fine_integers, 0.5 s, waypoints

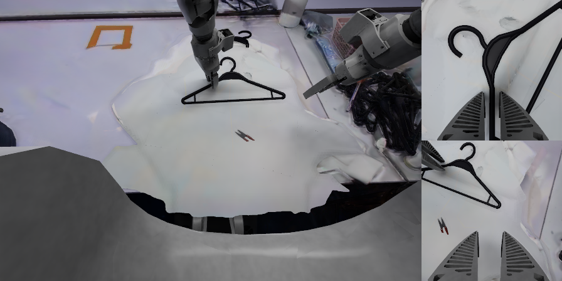R 293 -299 264, 33 16 -93, 43 -90 0, 49. L 463 25 153, 26 -10 -96, -84 -52 -17, 31. Base. Head 0 60. Camera -110 26 653, 50 1 -87, 0 -100 -1
29309,-29927,26403,-29327,-6683,-5530,4898,46287,2528,15259,-26677,15126,-4261,3080,0,0,0,0,10437

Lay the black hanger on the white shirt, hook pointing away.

29328,-29995,26452,-29261,-6704,-5577,5062,44786,3022,22759,-26653,15089,-4253,4079,-1,-6,-2,0,10350
